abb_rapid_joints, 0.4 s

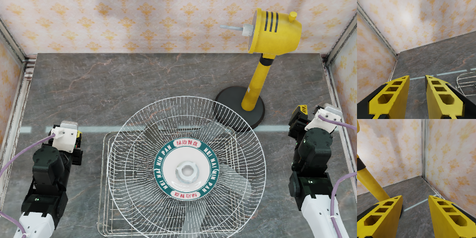R joints -1 67 40 13 20 10, 385 -365 250, 91 -35 -22, -38 -92 -9, 46. L joints 0 57 28 10 -8 14, 344 304 190, 94 8 -33, -2 -96 -27, 27. Camera -27 -4 1029, 44 0 -90, 2 -100 1
T_ROB_R: MoveAbsJ [-1.3,66.5,40.5,12.8,19.7,9.8], vmax, fine, tool0;
T_ROB_R: g_MoveTo 45.6;
T_ROB_L: MoveAbsJ [-0.3,57.2,27.5,10.3,-7.7,14.4], vmax, fine, tool0;
T_ROB_L: g_MoveTo 26.8;

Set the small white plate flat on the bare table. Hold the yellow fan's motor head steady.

T_ROB_R: MoveAbsJ [4.7,71.4,68.5,-9.7,16.2,5.8], vmax, fine, tool0;
T_ROB_R: g_MoveTo 45.4;
T_ROB_L: MoveAbsJ [-24.3,48.9,48.3,-29.7,-15.3,32.9], vmax, fine, tool0;
T_ROB_L: g_MoveTo 27.0;
